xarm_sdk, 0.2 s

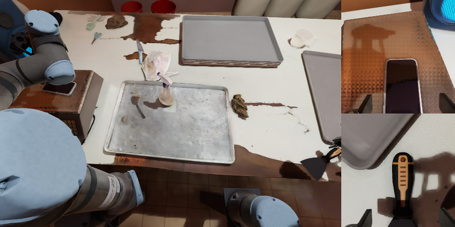R 222 -761 59, 1 0 -100, -87 -49 0, 87. L 521 543 257, 11 56 -82, 98 -19 0, 88. Camera 83 4 773, 44 1 -90, 1 -100 -1
right.set_servo_cartesian([222.1, -761.0, 58.9, -179.8, -0.3, -60.5])
right.set_gripper_position(845)
left.set_servo_cartesian([521.3, 542.8, 257.0, -179.7, -34.9, 78.7])
left.set_gripper_position(850)

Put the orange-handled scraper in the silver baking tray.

right.set_servo_cartesian([225.1, -765.0, 57.9, -179.8, -0.2, -60.4])
right.set_gripper_position(847)
left.set_servo_cartesian([521.2, 542.8, 256.9, -179.8, -34.9, 78.7])
